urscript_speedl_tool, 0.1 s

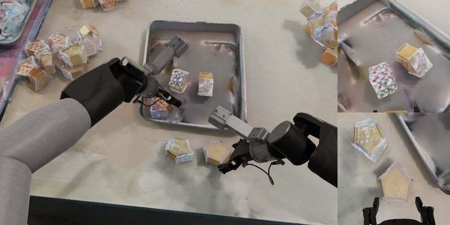R 167 820 323, -30 93 23, 61 0 79, 69. L 1 817 524, 37 85 37, 70 1 -71, 70. Camera 874, 0 87 49, 100 0 0

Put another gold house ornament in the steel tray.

speedl(in_tool([0.001, -0.004, 0.076, 0.00, 0.00, 0.00]), a=5) # right
rq_move(0) # right
speedl(in_tool([0.074, -0.003, -0.113, 0.01, 0.03, 0.00]), a=5) # left
rq_move(0) # left
